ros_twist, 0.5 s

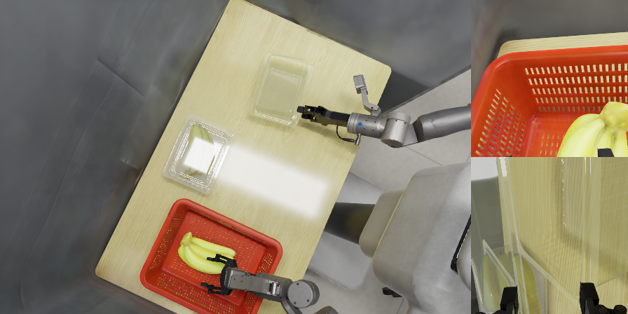R 321 -199 105, 87 13 -47, -47 -7 -88, 42. L 357 321 169, 84 31 -44, 26 -95 -18, 57. Camera 390 119 1104, 5 -11 -99, -89 -46 1

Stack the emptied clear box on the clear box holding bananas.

right_twist: {linear: {x: -0.009, y: -0.004, z: -0.059}, angular: {x: 0.02, y: -0.02, z: 0.08}}
right_gripper: {position: 0.043}
left_twist: {linear: {x: 0.001, y: 0.000, z: 0.003}, angular: {x: 0.00, y: -0.01, z: 0.00}}
left_gripper: {position: 0.058}
